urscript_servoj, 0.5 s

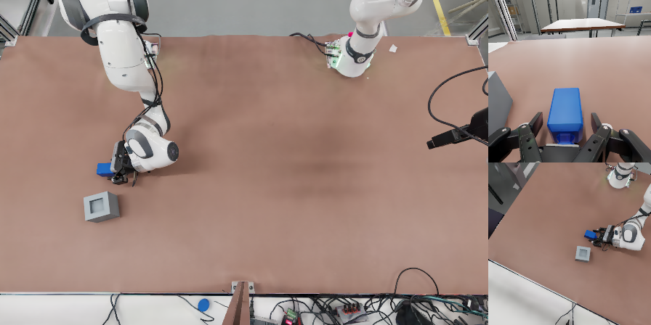R joints 43 43 -24 -113 -45 119 147, 534 -18 23, 0 -86 -50, -100 0 -1, 77. Camera 873 536 1046, -33 0 -94, 1 100 -1
servoj([0.7430, 0.7515, -0.4261, -1.9688, -0.7909, 2.0696, 2.5701])
rq_move(29)

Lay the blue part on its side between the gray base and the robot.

servoj([0.7991, 0.5969, -0.4285, -1.9829, -0.7713, 1.9290, 2.4915])
rq_move(0)
